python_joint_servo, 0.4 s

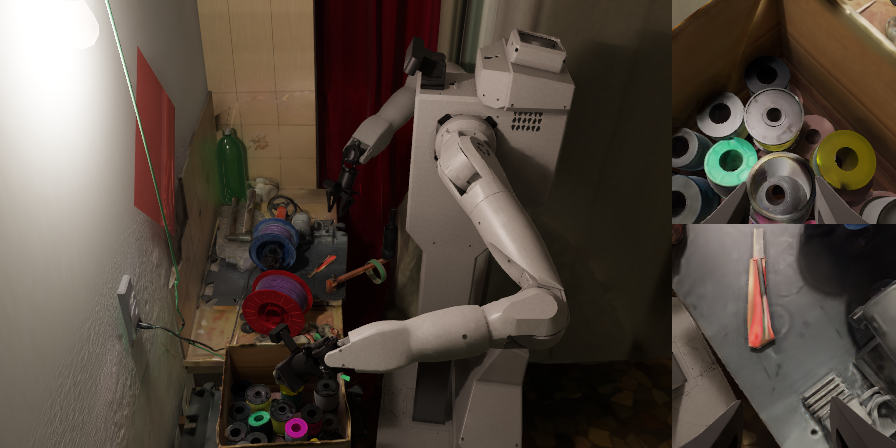R joints -43 -78 81 125 -52 -34 7, 389 -208 199, 26 46 -85, 87 -50 0, 43. L joints -54 56 47 -100 34 25 51, 389 627 291, 60 -34 -73, -51 -86 -1, 32. Camera 127 1578 1379, 12 -82 -56, -99 -14 0
right.servo_j([-0.748, -1.360, 1.411, 2.184, -0.902, -0.594, 0.130])
right.gripper.move(0.043)
left.servo_j([-0.935, 0.983, 0.822, -1.749, 0.594, 0.428, 0.883])
left.gripper.move(0.032)

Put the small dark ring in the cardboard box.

right.gripper.move(0.044)
left.servo_j([-0.754, 0.930, 0.624, -1.626, 0.459, 0.343, 0.922])
left.gripper.move(0.000)
